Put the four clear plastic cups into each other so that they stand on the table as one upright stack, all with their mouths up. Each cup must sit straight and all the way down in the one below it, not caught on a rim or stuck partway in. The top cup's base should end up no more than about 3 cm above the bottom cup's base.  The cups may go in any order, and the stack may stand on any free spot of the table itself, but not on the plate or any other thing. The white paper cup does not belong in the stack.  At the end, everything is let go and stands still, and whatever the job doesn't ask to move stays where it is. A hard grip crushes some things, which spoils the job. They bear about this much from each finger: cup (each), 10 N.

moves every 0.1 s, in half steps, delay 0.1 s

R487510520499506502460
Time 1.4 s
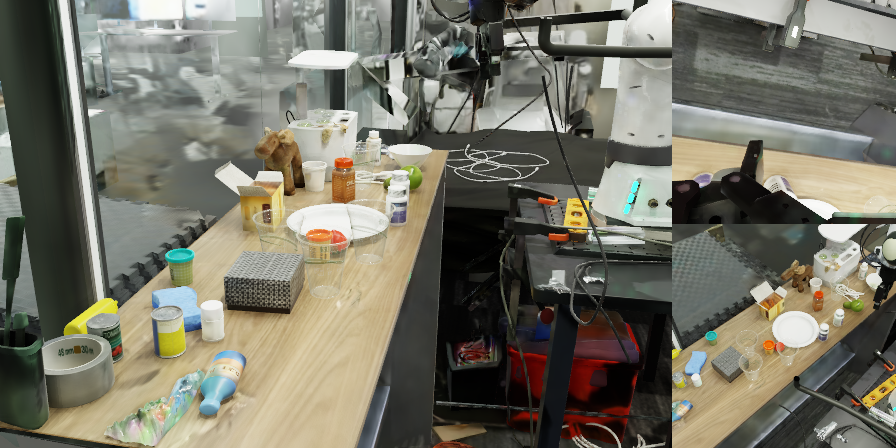C521 R580561616508597477501477403083e672455574

R472520539499510502460
R456532560498518503460
R445538574496522502460
R439542582494524501467
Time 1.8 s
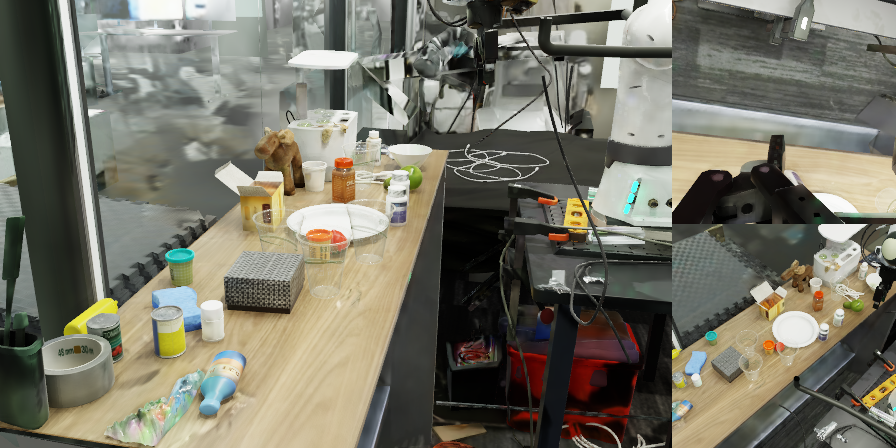C521 R578564620505597476497477403056e669454576

R434542586494526501476
R432544589493528503486
R429544590495528504495
R442534574496522502500
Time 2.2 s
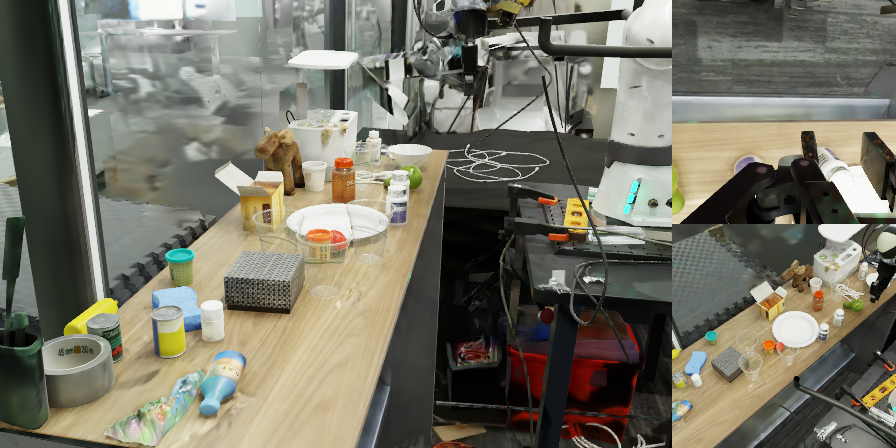C521 R570570631500596473483473405028e655451581

R442534574498522503500
R439534575497526505500
R435536582497530505500
R447530570498522503500
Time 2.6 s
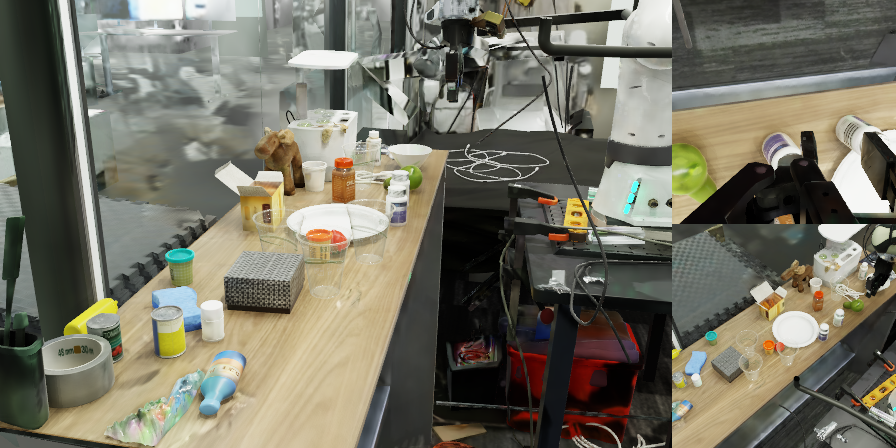C521 R562575641493595471469470410028e640451587

R446534575498524503500
R442536577498526503500
R438538584497530505500
R453532572498522503500
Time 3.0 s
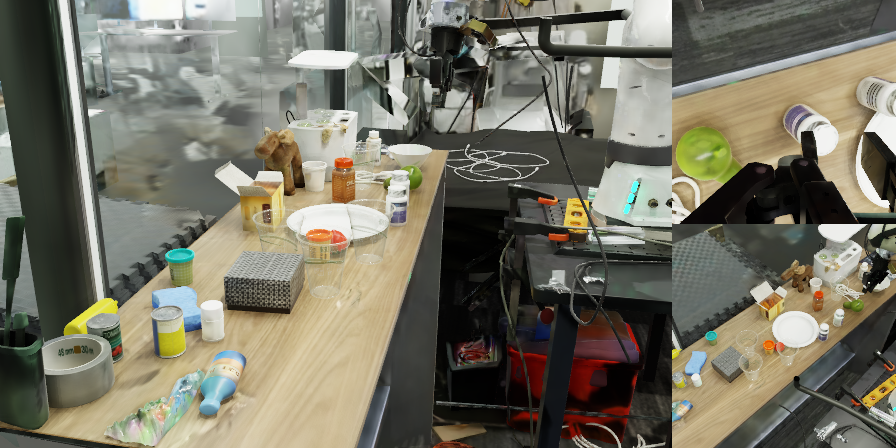C521 R556580649487595470458467415028e629454590

R452534576499522504500
R449536581499526504500
R442538589498530506500
R452532576499524504500
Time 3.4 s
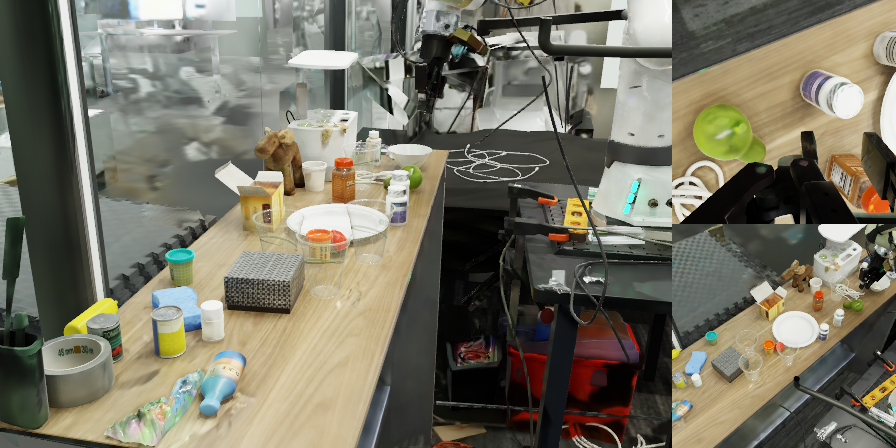C521 R549585658482594470448465422028e618458594

R450536580498524503500
R444540578497524505500
R436542583497528505500
R447536570497522505500
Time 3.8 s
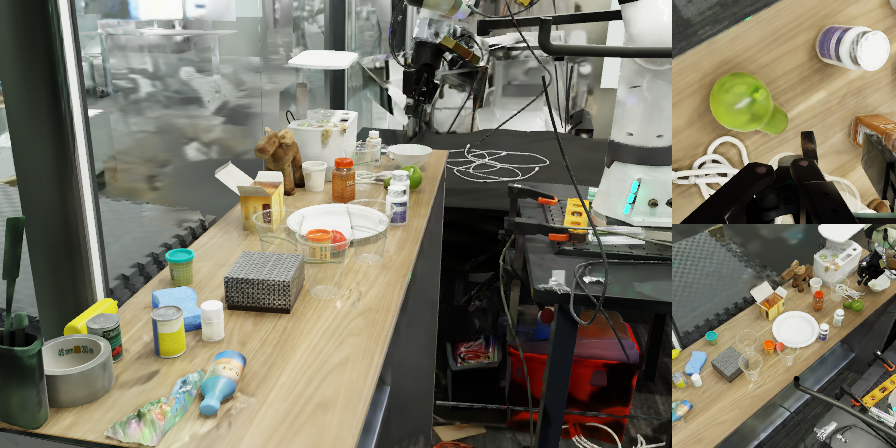C521 R543590668476593472439463430028e609463599

R445542569496522502500
R444540564496520502500
R442538560495520504500
R445536555495518504500
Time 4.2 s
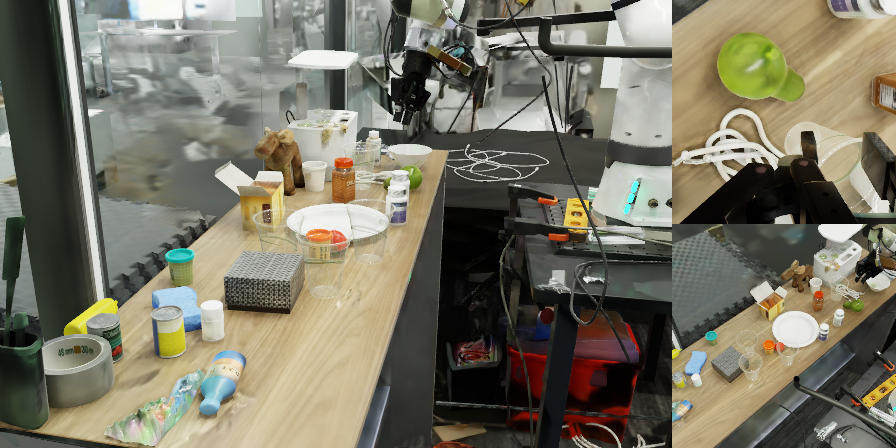C521 R537596676472592474433462436028e602469603

R457526544496514502500
R463522535496510502500
R465518527496508502500
R467514521497508505500
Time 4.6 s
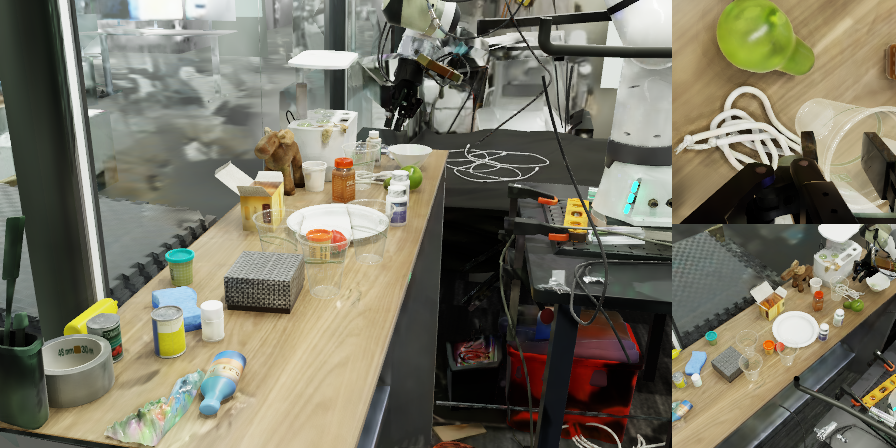C521 R533600680471592475430462440028e597474607

R471512519495506504500
R474512519496506502500
R475512517496506502500
R475510517498506503500
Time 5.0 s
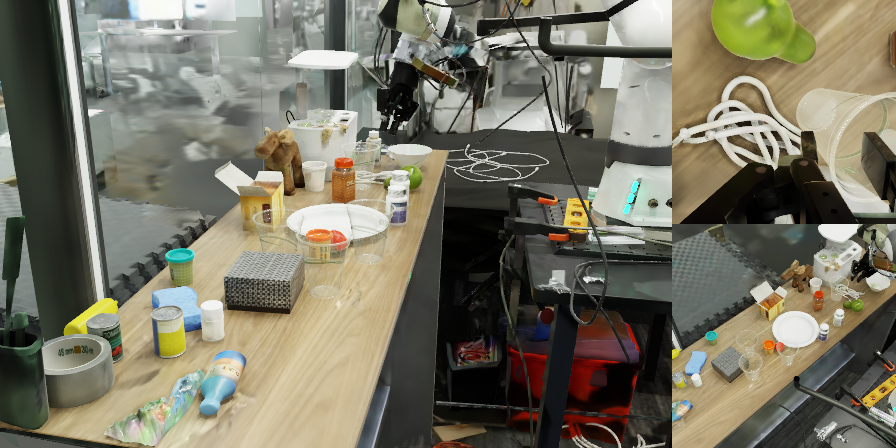C521 R531602682470592475429461441028e596477608

R476510515498506503500
R480506513498504503500
R482502512
R485498512
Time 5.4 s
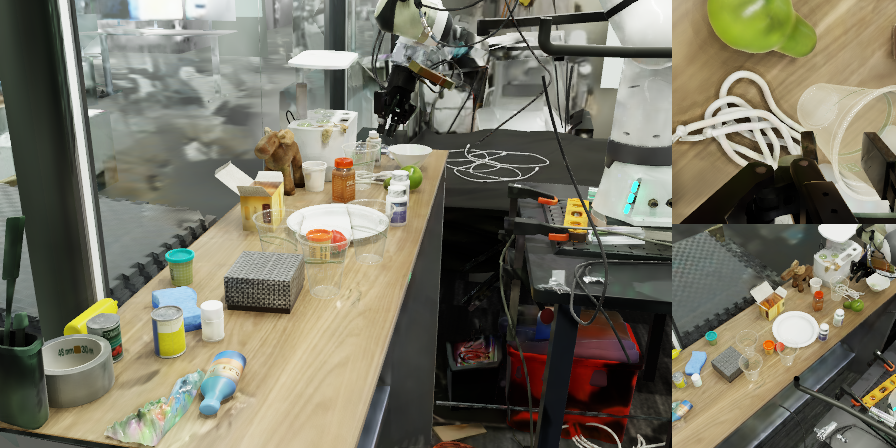C521 R529604683470592475429461441028e594478609

R486496510
R487496508498504503500
R487496508498504503500
R491498506
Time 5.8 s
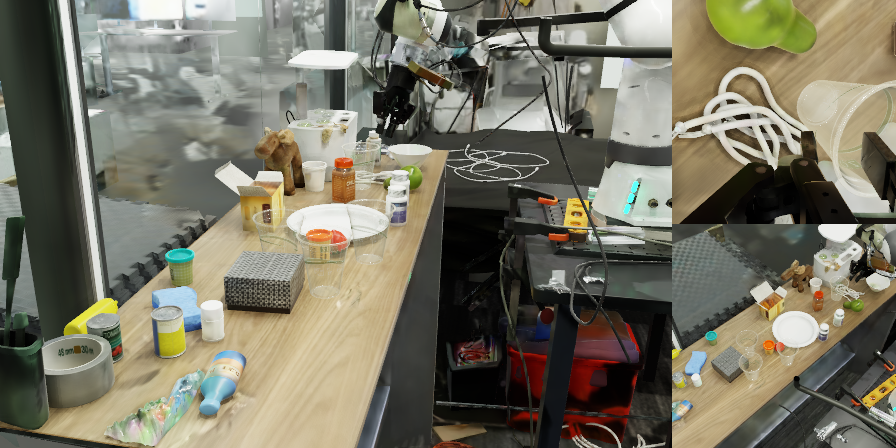C521 R529604683469592475429460442028e594479610

R492498505
R497500501
hold
hold
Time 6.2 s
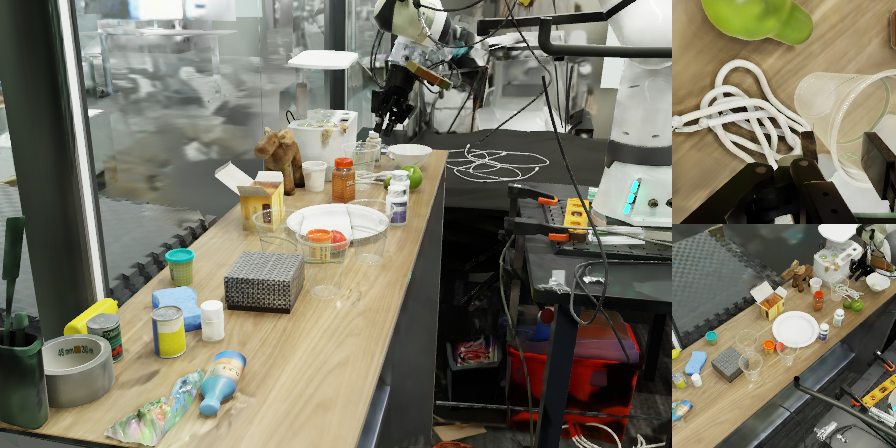C521 R528604684468592475428460443028e594480610

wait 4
R489510502
R478520505
R469540499
R467558495
R473562494
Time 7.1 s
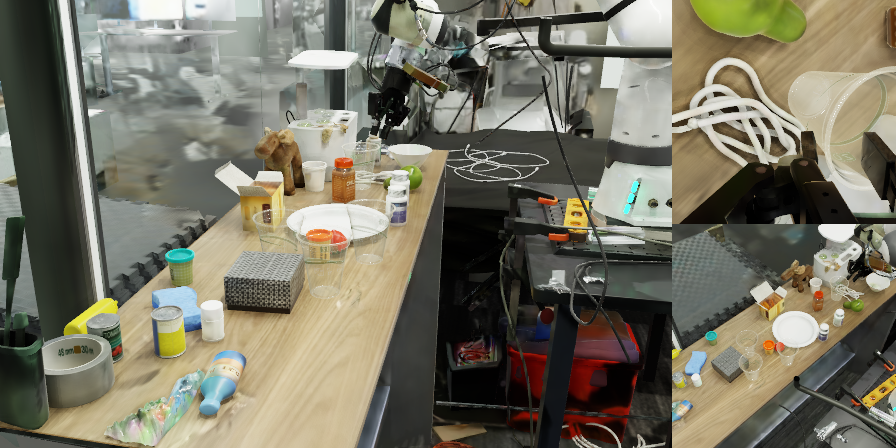C521 R524607683468591473429458443028e592482611

R478560497
R485544505
R489528510
R494512513504500501478
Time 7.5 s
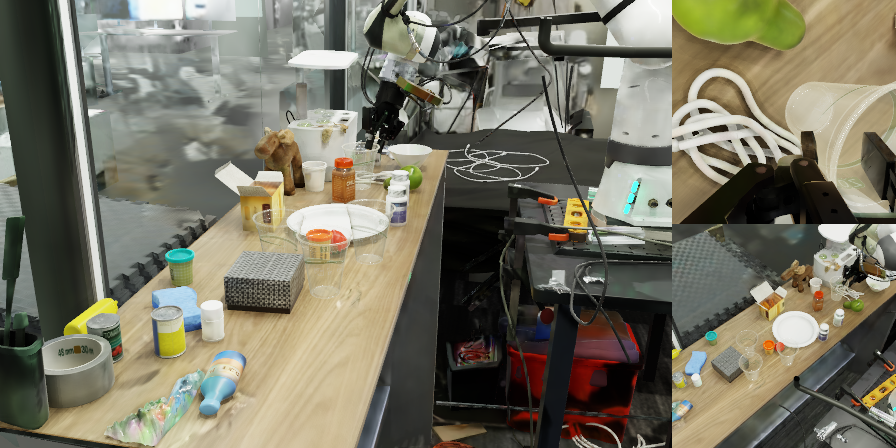C521 R522614681469591472428459444028e590486612

R496504514504500501478
R498500513504500501482
R498500511504500501491
R500502507
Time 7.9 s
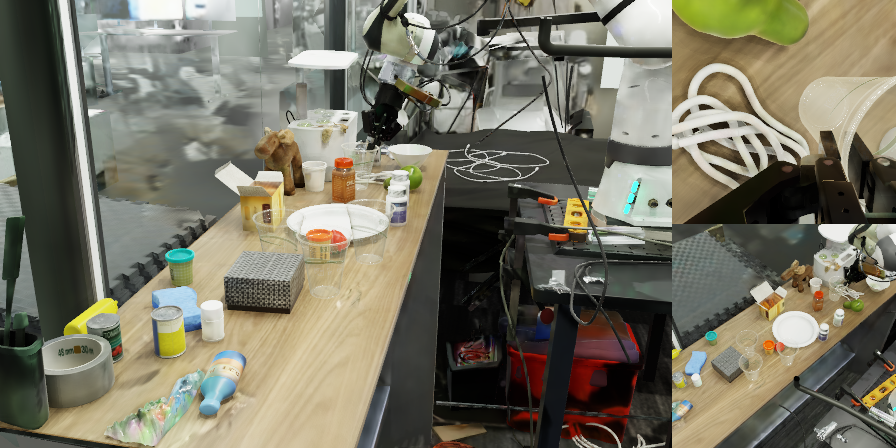C521 R522615681469591473428459444006e589487613

R498504506
R499504504
R501504503
hold
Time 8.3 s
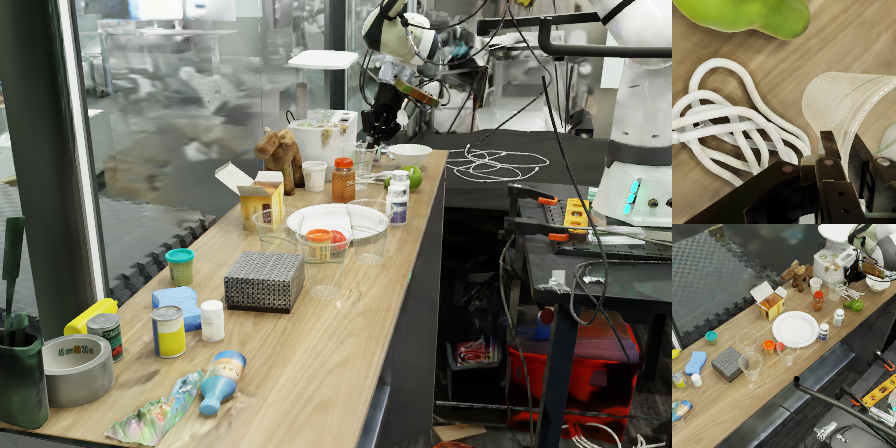C521 R521615682469591474428459444006e589487613

hold
hold
R498498496
R494498491
R489498488
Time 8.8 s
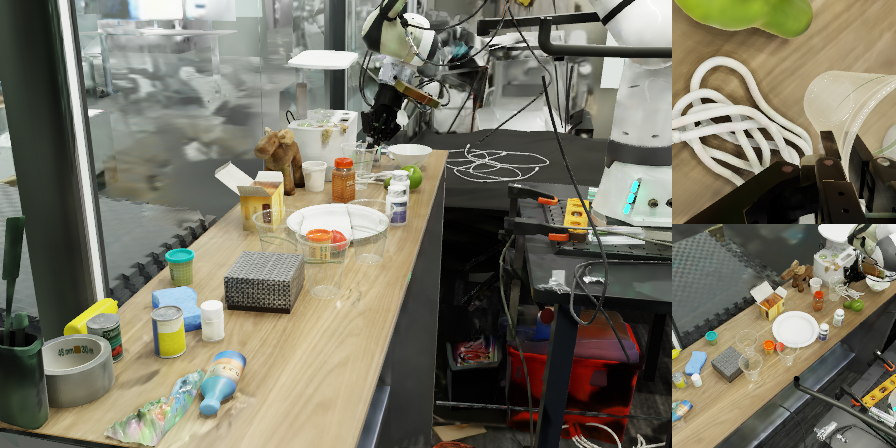C521 R521615682469591474428460443006e589487613

R485496486
R485492486
R485490486
R487482487
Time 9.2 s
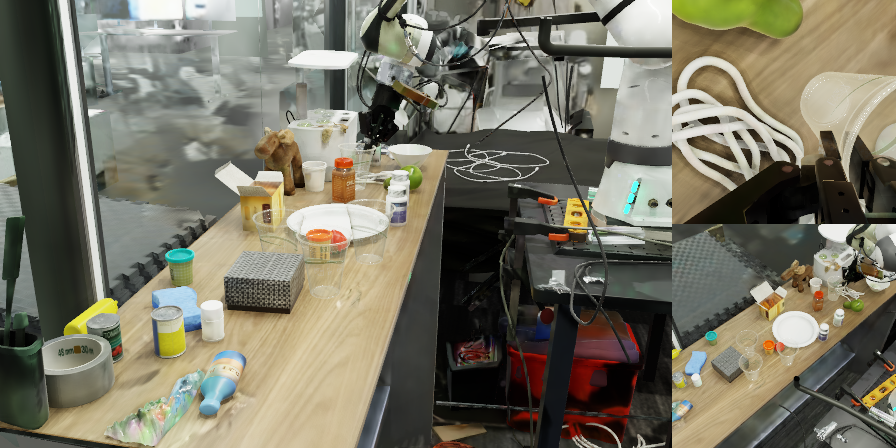C521 R519615681468591474429459443006e589487612

R487476487
R490462486
R492448487
R499422487
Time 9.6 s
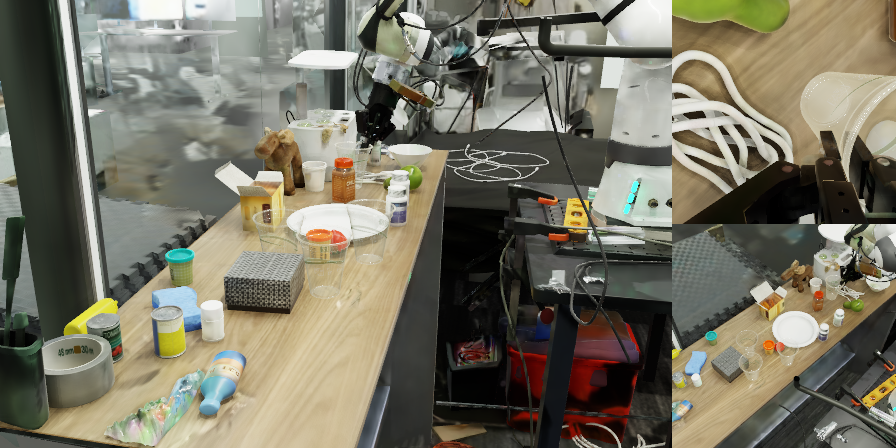C521 R517614680468591474429459442006e589487612

R503398488
R510366485
R515344481497498498500
R509338453495492497500
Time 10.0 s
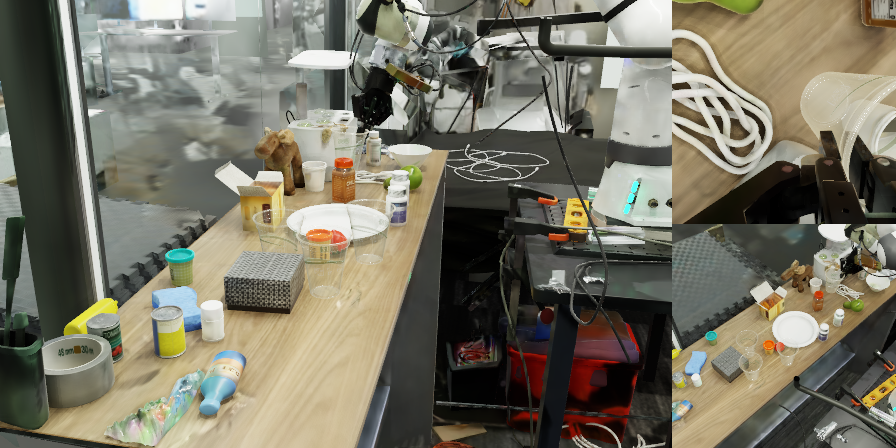C521 R515602682467591476429460442006e591482609

R503342426495486497500
R497388398496484495500
R494432381497484493500
R496472375495484492500
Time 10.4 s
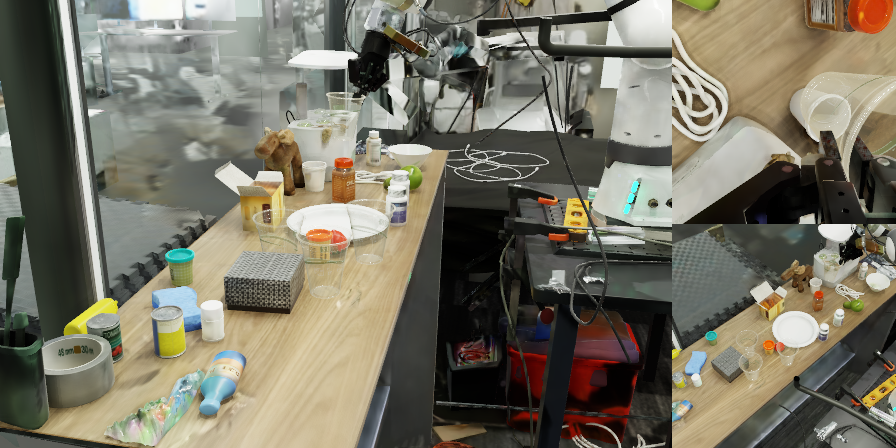C521 R511581676468591474434459437006e597473604

R505492398495488492500
R505498405497488493500
R502498406499488494500
R497494398501486496500
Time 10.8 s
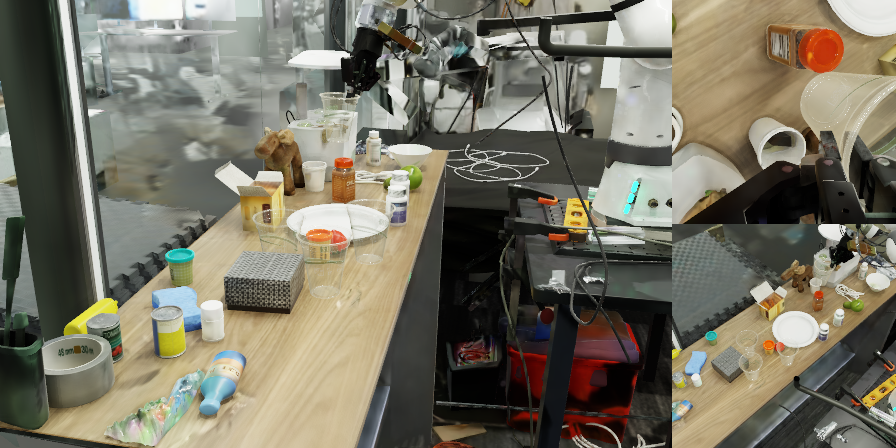C521 R507581661472591471439459432006e598470598

R500490412499488497500
R498490408499486497500
R498490408499486497500
R495492401502484497500
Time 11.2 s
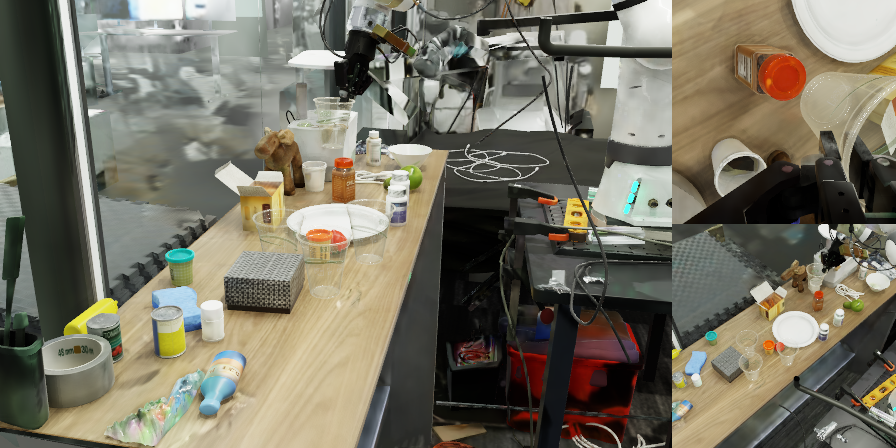C521 R503581650474591469444459428006e598469595

R500492416502486497500
R498492412502484497500
R497492410502484497500
R494492403502482497500
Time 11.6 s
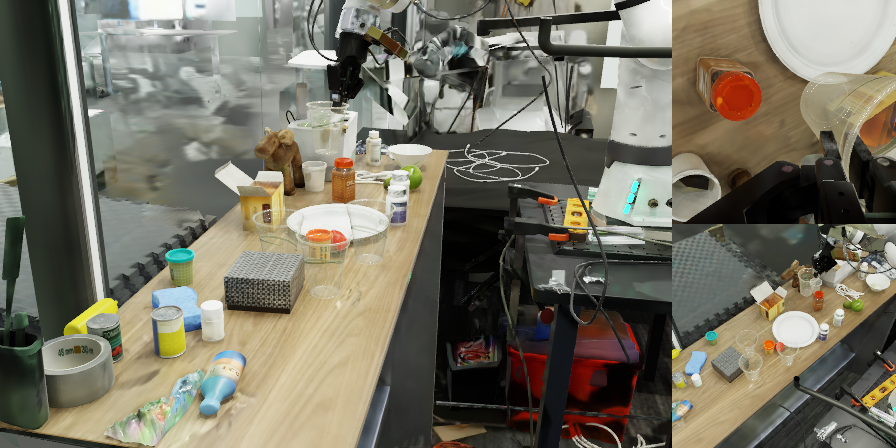C521 R499581637478592467451460422006e598468592

R500492419502486497500
R500492416502486497500
R501492415502484497500
R497492405501482496500
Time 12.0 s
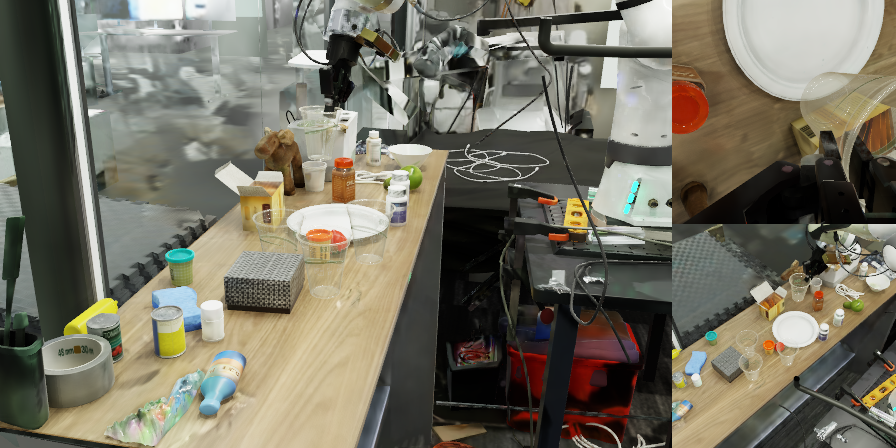C521 R495581625481592465458460418006e597467589

R501492422502486497500
R499494418502486497500
R497494417502486497500
R494494410502484497500
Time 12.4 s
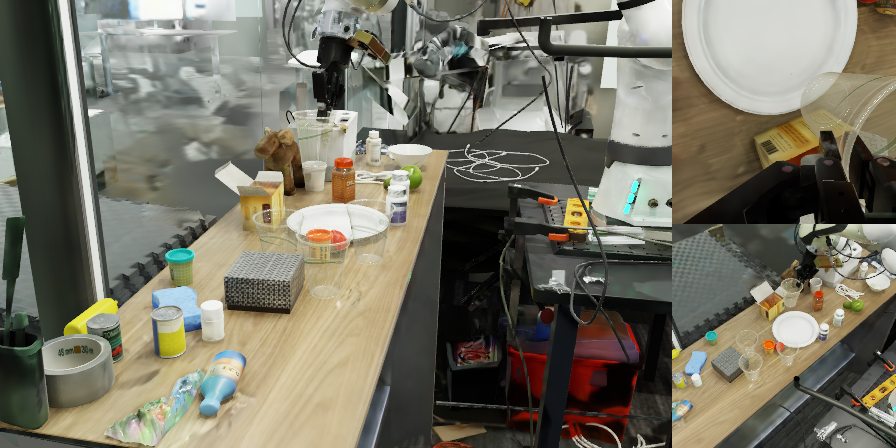C521 R492581615484592464465461415006e596467586

R499494425502486497500
R494494425503486495500
R491494422503486495500
R484494415503484495500
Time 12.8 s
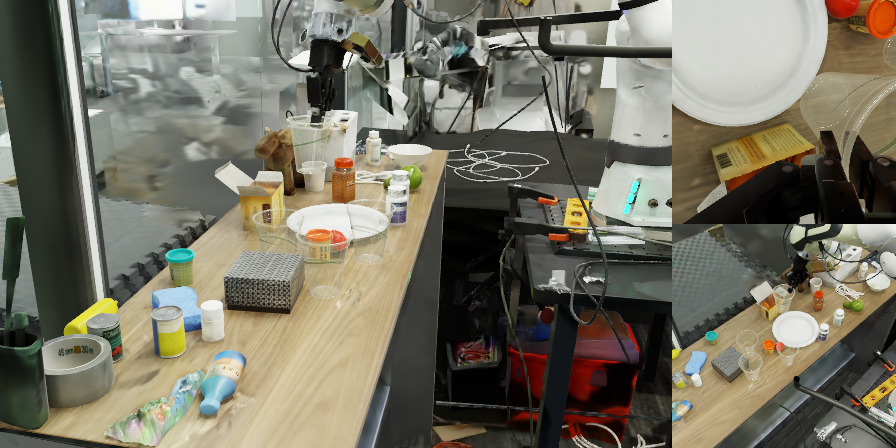C521 R488582601487592463473461412006e595467583

R488496430503488495500
R485498428503486495500
R483502427503486495500
R477506418503484495500
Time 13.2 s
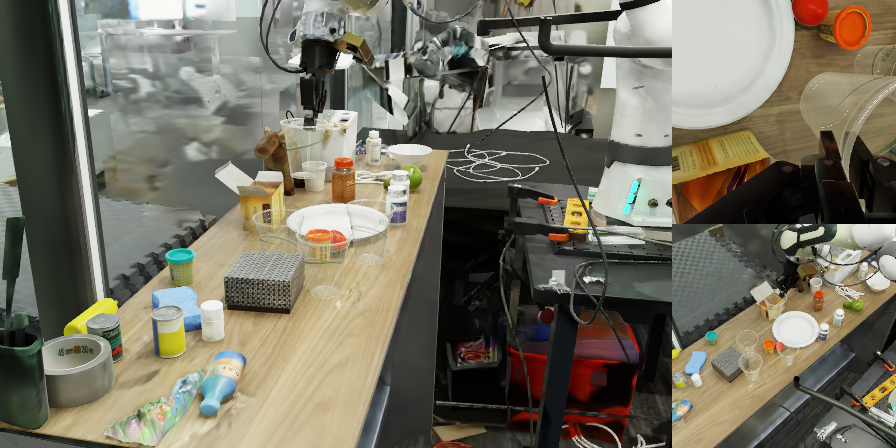C521 R485580590489592462480461410006e594468580

R482506433503488495500
R479508429504488493500
R478508428504488493500
R476508420504488493500
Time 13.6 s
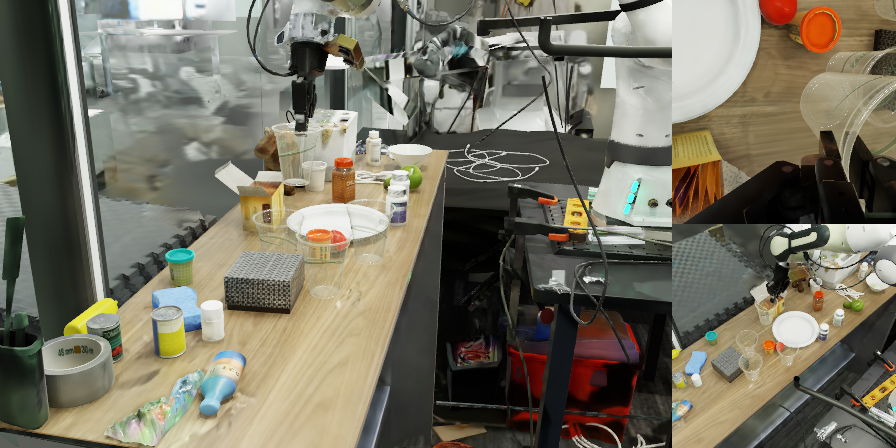C521 R481581578492592462487461409006e592469577

R482506433504490493500
R481506430503490492500
R482506436503492492500
R483506439503492492500
